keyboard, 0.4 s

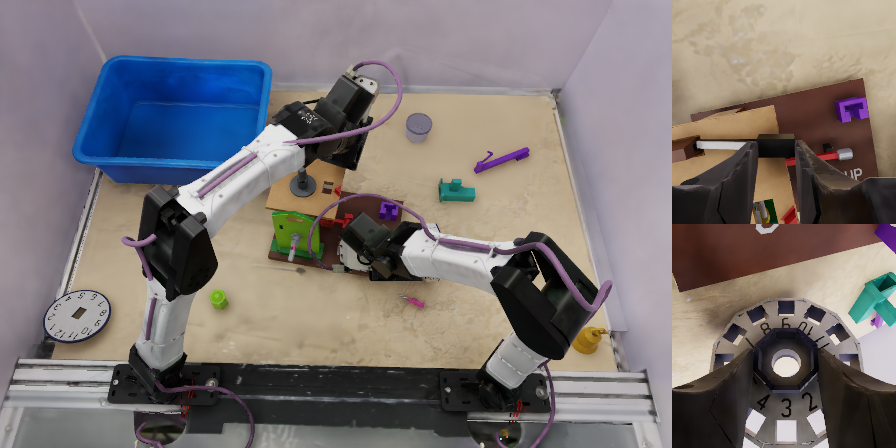R 177 901 417, 24 84 48, -4 -49 87, 45. L 30 769 564, 25 76 60, 93 -1 -38, 27. Camera 963, 1 88 47, 100 -2 0

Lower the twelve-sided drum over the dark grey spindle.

R> d9 r17 w2 x15 L> a2 q1 x14
